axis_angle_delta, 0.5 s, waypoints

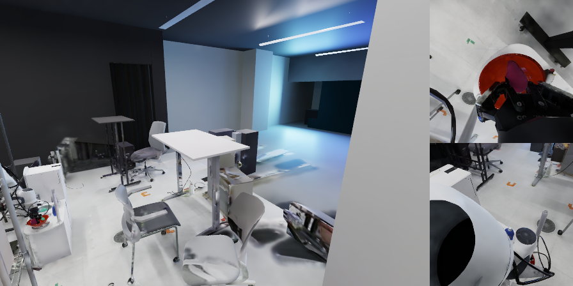R 572 -179 58, 1 1 -100, -67 74 0, 38. Camera 1112 -2466 1274, 52 81 -26, 84 -54 0

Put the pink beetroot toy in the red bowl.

position: -0.1 -0.1 0.3; rotation: -0.61 0.76 -0.23 0.3; gripper: 0.0
